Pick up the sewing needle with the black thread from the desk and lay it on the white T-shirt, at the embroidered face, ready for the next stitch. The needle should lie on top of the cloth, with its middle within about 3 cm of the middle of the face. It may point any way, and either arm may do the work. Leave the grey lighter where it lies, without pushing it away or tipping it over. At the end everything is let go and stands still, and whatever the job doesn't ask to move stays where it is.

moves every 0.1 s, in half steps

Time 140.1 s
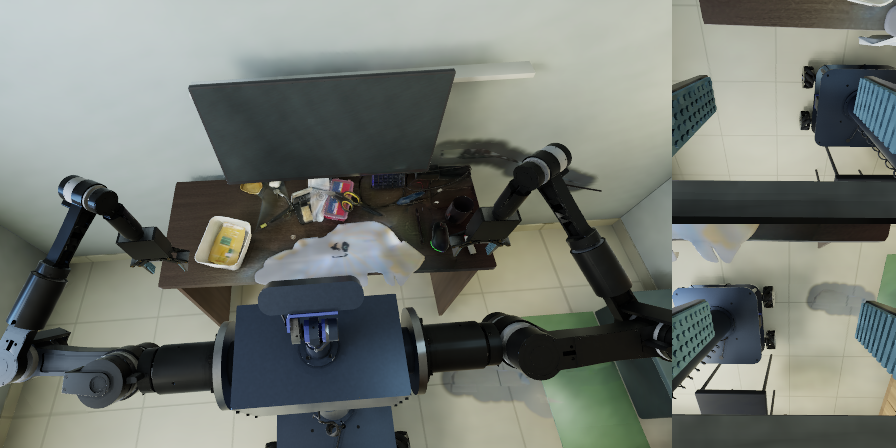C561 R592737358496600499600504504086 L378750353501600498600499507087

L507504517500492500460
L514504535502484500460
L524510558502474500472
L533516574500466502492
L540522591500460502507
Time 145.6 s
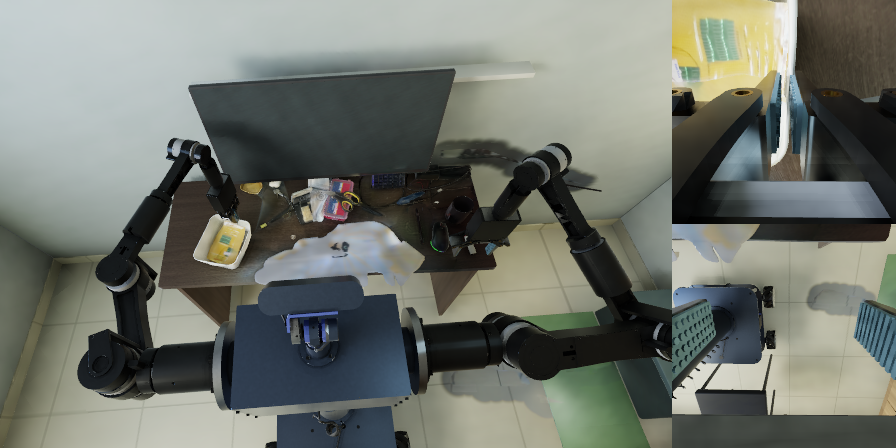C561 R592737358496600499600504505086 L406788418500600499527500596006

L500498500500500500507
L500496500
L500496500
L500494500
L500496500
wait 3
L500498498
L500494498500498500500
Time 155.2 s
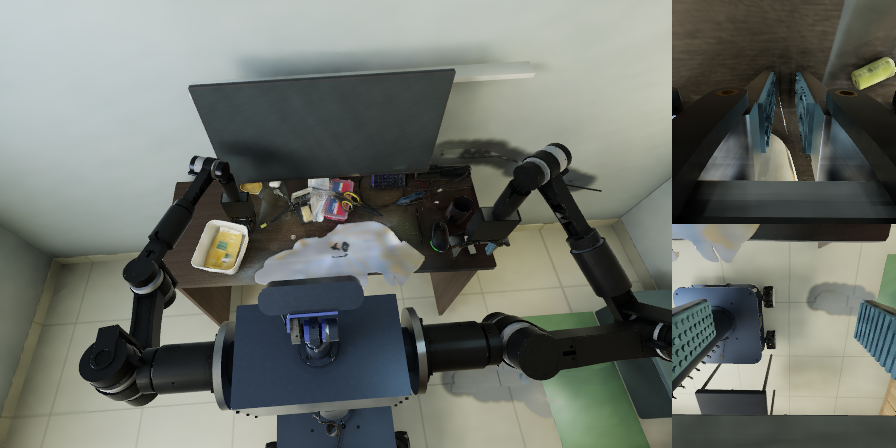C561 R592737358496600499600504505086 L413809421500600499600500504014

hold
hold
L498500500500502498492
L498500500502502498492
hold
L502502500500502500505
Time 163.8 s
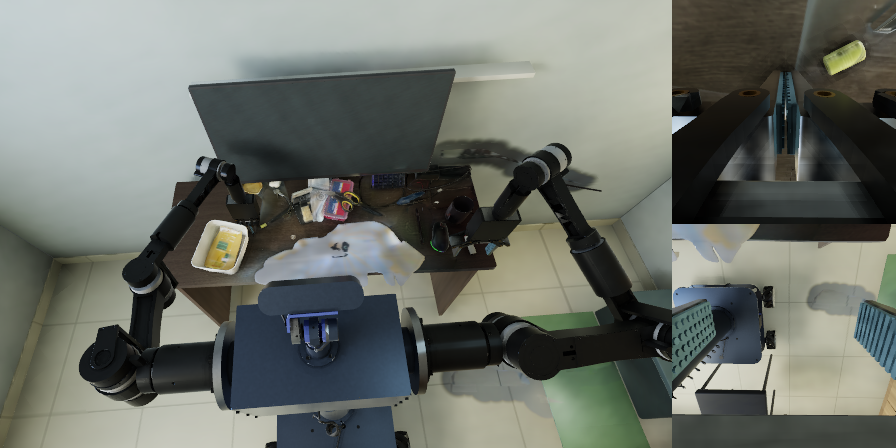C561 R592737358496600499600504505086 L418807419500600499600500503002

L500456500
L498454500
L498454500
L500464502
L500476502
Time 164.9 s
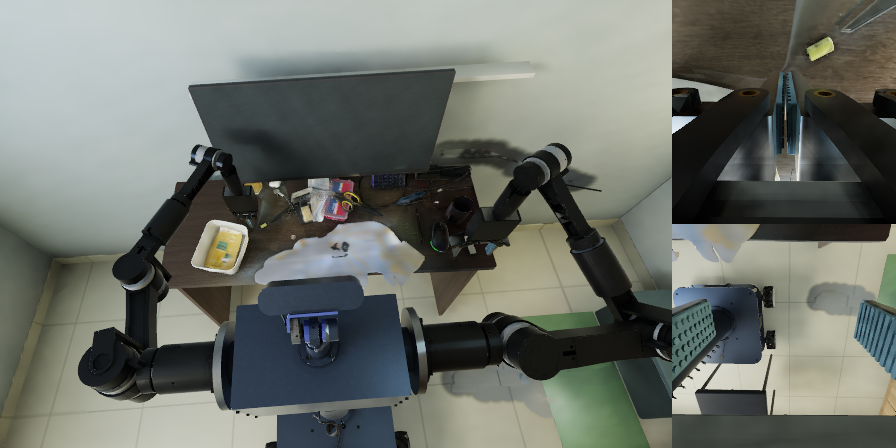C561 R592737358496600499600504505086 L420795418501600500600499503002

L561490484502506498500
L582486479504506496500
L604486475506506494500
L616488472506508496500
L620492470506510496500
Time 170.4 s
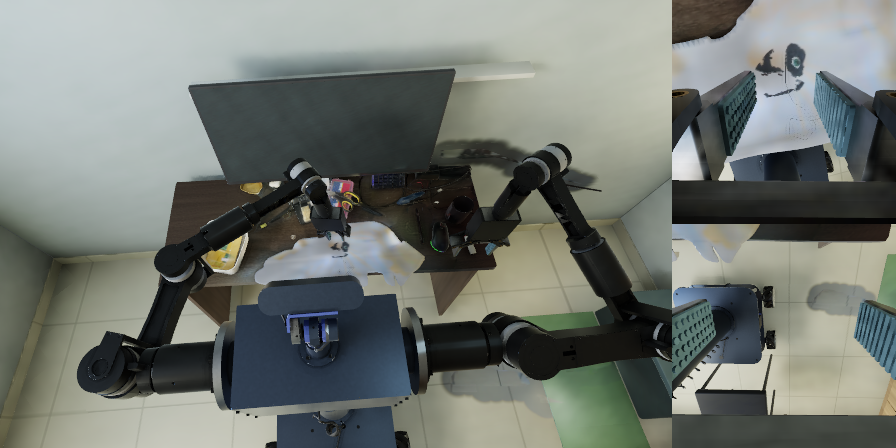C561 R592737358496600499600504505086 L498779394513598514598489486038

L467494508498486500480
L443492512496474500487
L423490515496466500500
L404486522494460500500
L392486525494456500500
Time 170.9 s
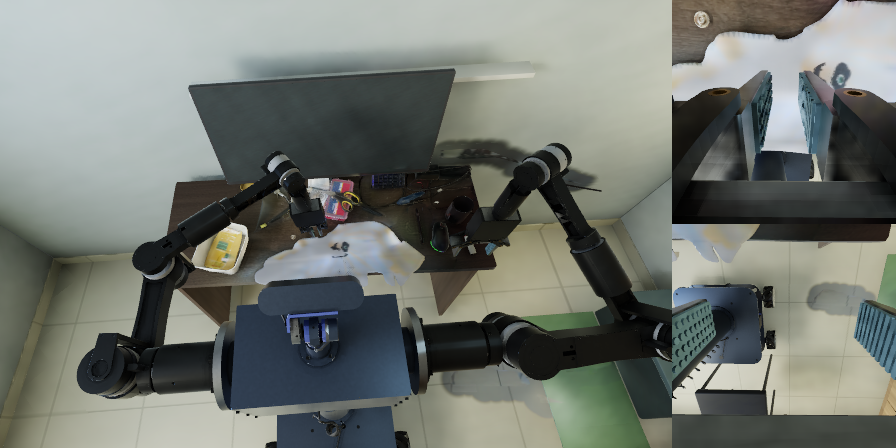C561 R592737358496600499600504505086 L479776398509599513598489517019

L390486527494454500500
L390488525492454499500
L390490523492454501500
L388490523494454502500
L390492523494454500500
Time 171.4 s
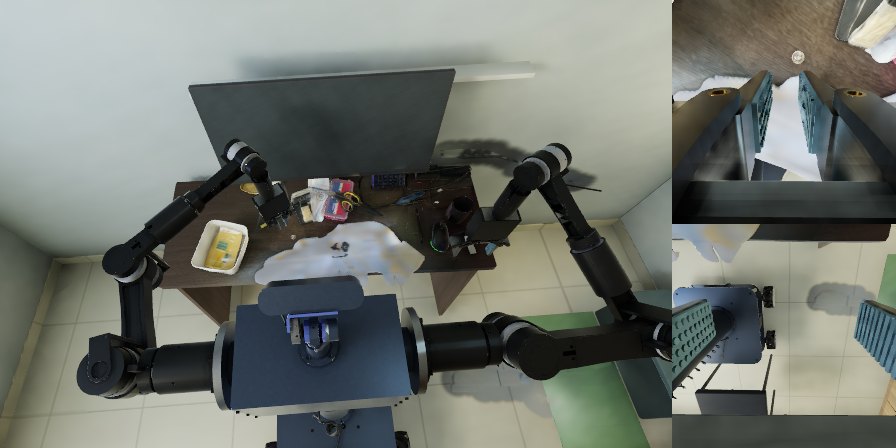C561 R592737358496600499600504505086 L449773405503600509581492558019

L388496524492452499500
L390498523492454499500
L390500523494454500500
L390508523494452500500
L390514523494454500500
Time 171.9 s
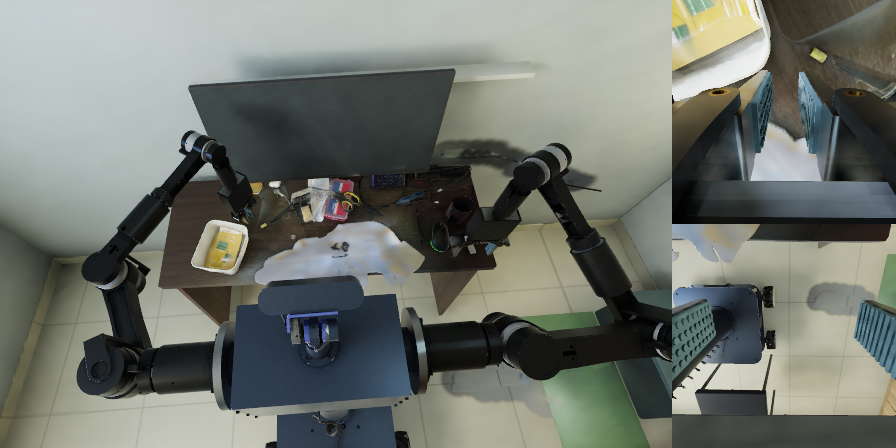C561 R592737358496600499600504505086 L420773411501600504547496588019

L407520518494460500500
L423526515494464500500
L447530510496474500500
L466534506496480500500
L484534503498490500500
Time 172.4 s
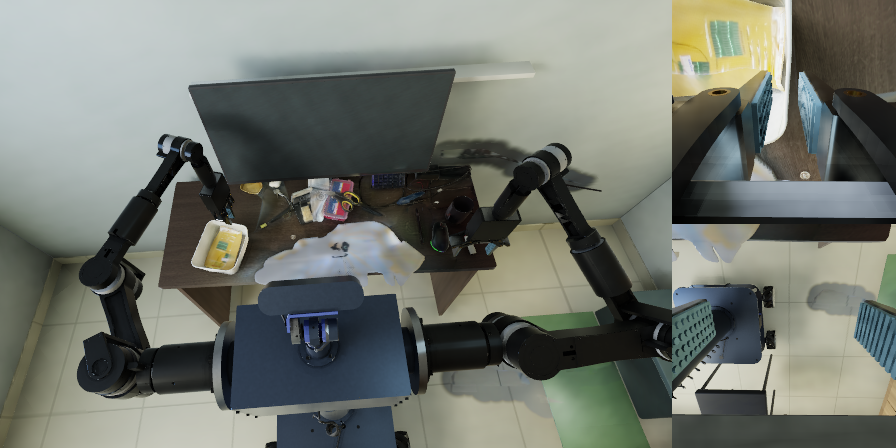C561 R592737358496600499600504505086 L404780414501600500522500598019

L496532502
L500530500
L500526500
L500520500
L500514500
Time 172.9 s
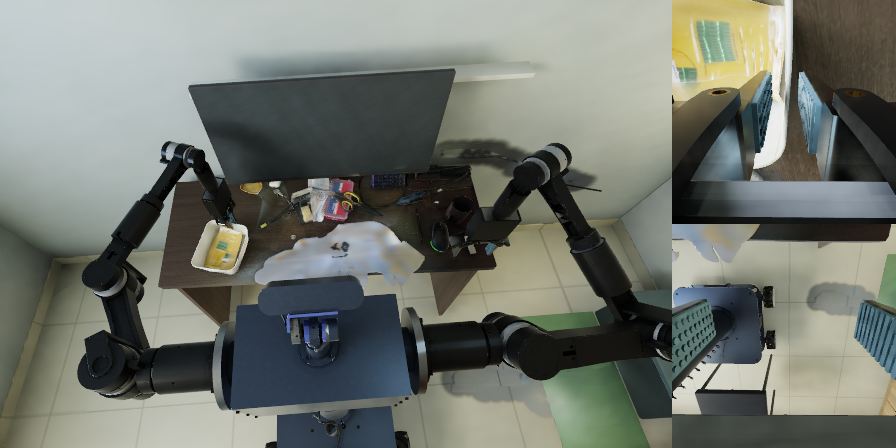C561 R592737358496600499600504505086 L403787414501600500521500598019

L502506500
L502502498
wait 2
L498500502500500500495
L500500502500500500495
L500500500500500500495
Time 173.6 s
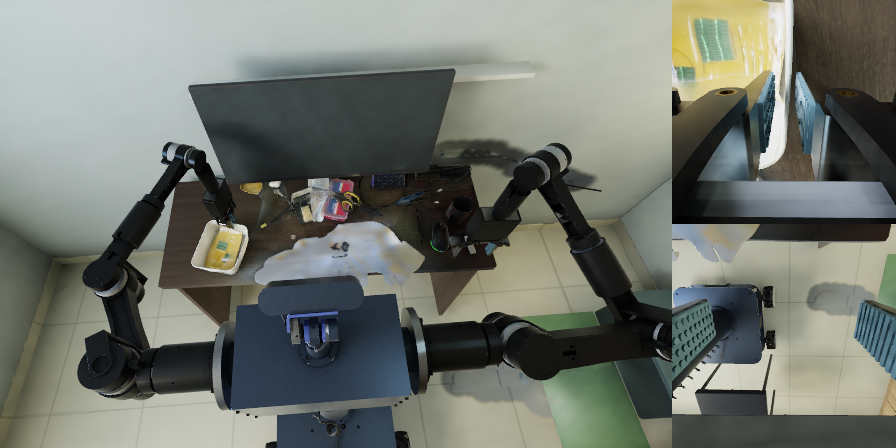C561 R592737358496600499600504505086 L404787414501600500522500598014

L500500500500500500494
L500500500500500500495
L500500500500500500495
L500500500500500500495
L500500500500500500495
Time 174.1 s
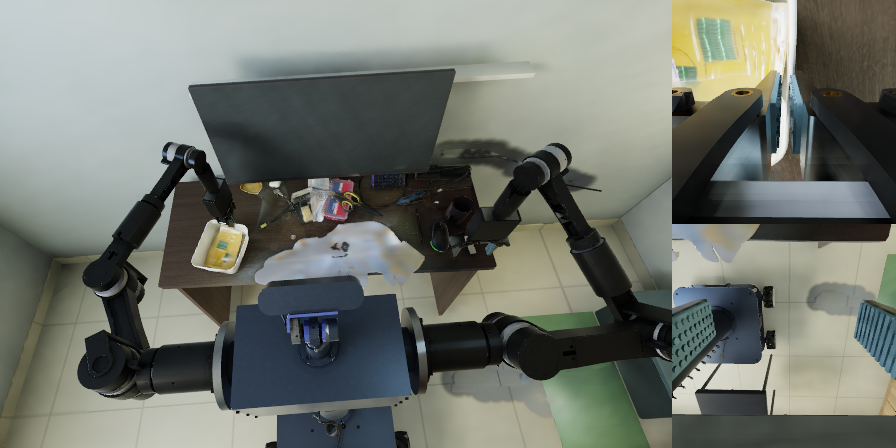C561 R592737358496600499600504505086 L404787414501600500521500598006

L500500500500500500495
L500502500500500500507
hold
L500496500
L500492500
L502492502
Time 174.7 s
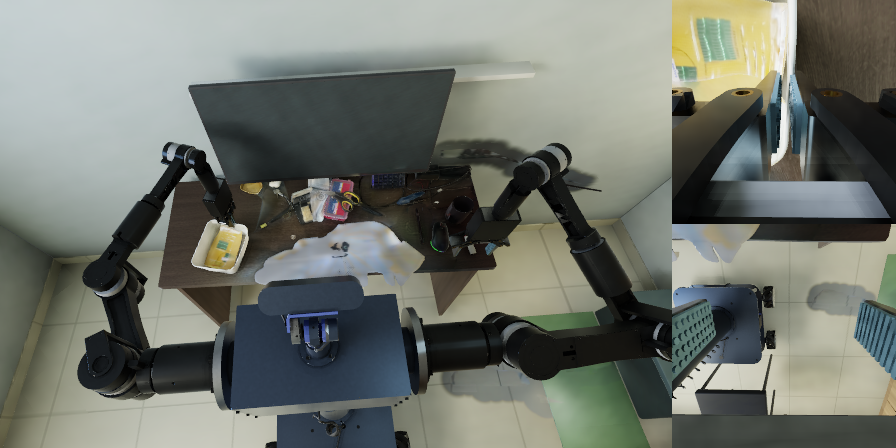C561 R592737358496600499600504505086 L404787414501600500521500598006

L504492506
L505496510
L509498515
L509500513
L509502513
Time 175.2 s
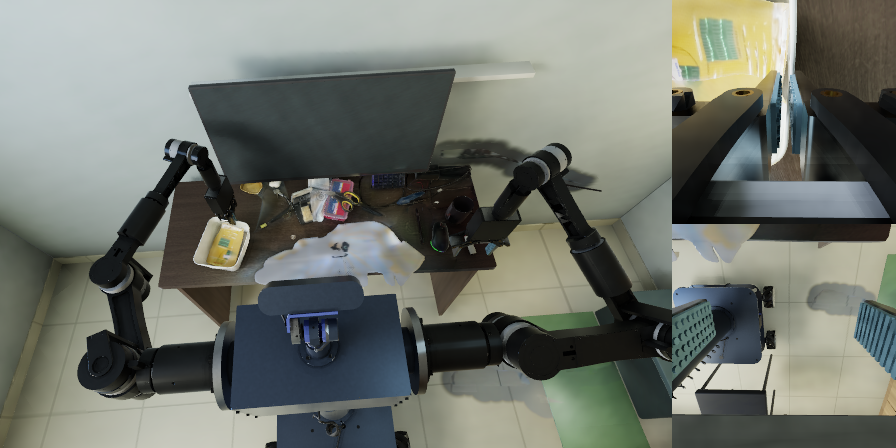C561 R592737358496600499600504505086 L405787417500600499521501598006

L507504511
L506508506
L502508502
L500506500
hold
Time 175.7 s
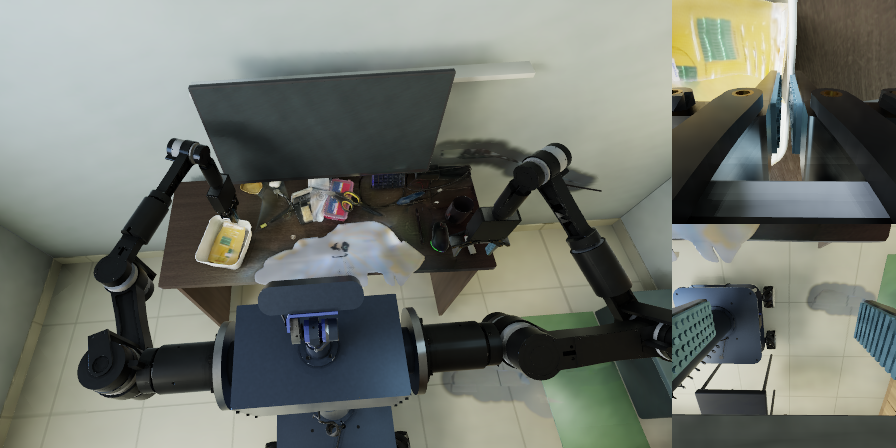C561 R592737358496600499600504505086 L406787418501600500522500598006

hold
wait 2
L500500500500500500516
L500500500500500500516
L500500500500500500512
hold
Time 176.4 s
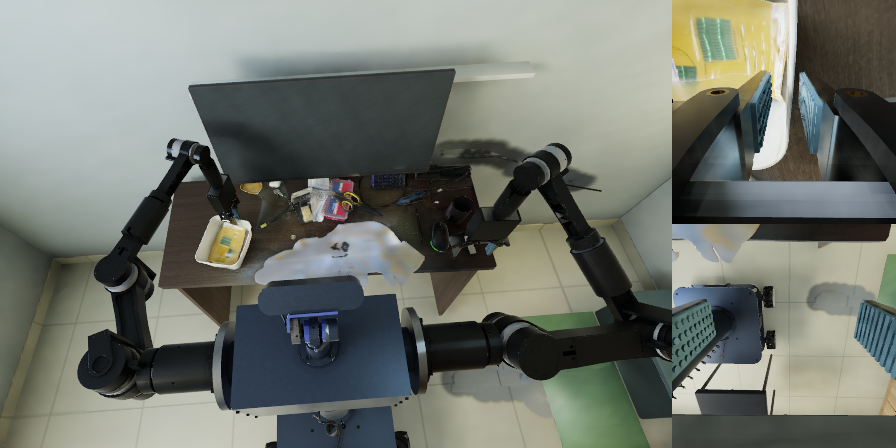C561 R592737358496600499600504505086 L406788418501600500522500598019

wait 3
L500492500
L500484500
L500466500
L500450500
L500440498500500500523
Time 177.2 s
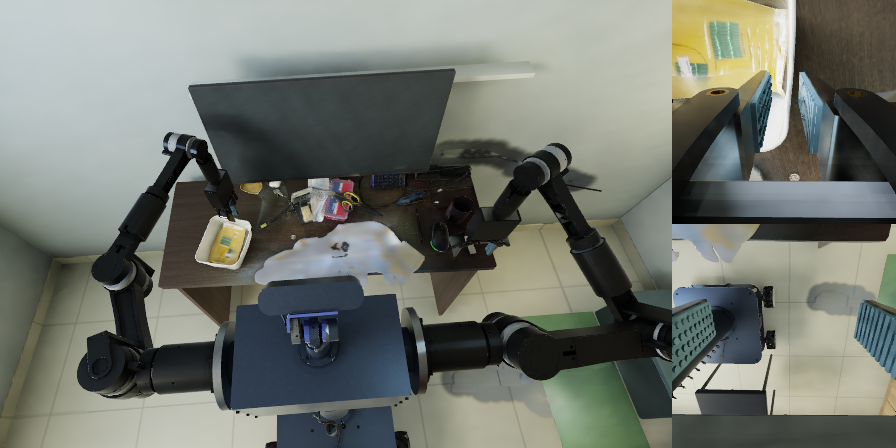C561 R592737358496600499600504505086 L406780418500600499522500598023

L500436494500500500523
L501446490500500500516
L501458488
L499476490
L498488494
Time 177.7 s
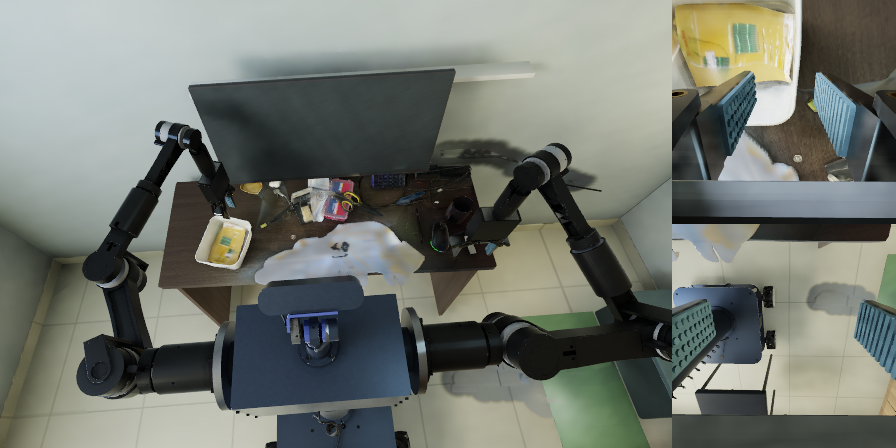C561 R592737358496600499600504505086 L406769416500600499522500598041

L500494498
hold
hold
hold
hold
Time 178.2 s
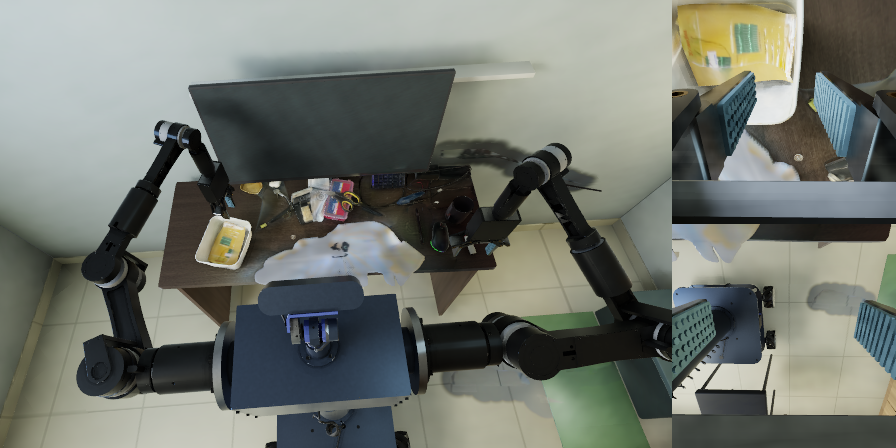C561 R592737358496600499600504505086 L406768415500600499522500598041

hold
hold
hold
hold
hold
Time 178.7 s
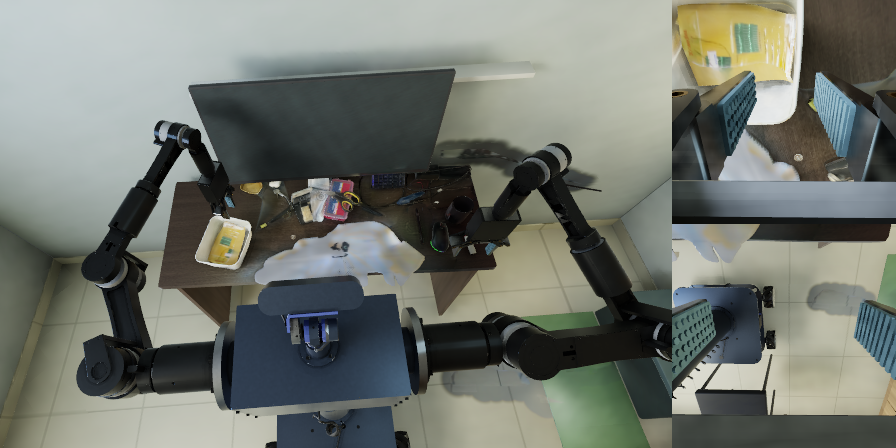C561 R592737358496600499600504505086 L406768415500600499522500598041

hold
hold
hold
hold
hold
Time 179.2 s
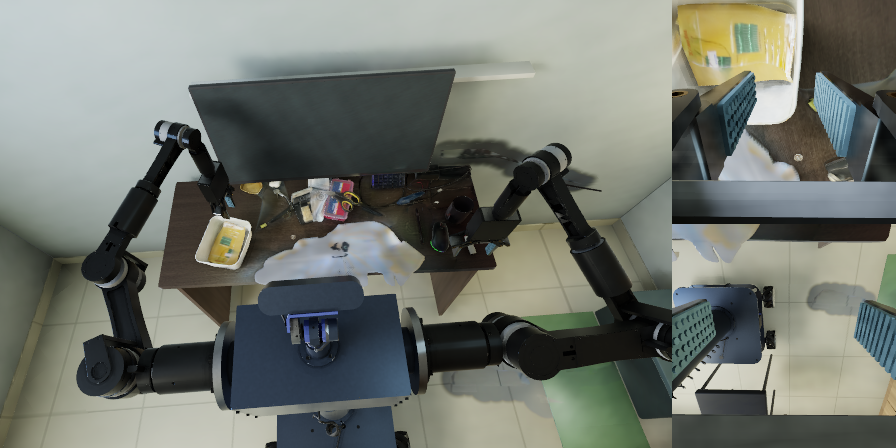C561 R592737358496600499600504505086 L406768415500600499522500598041

done
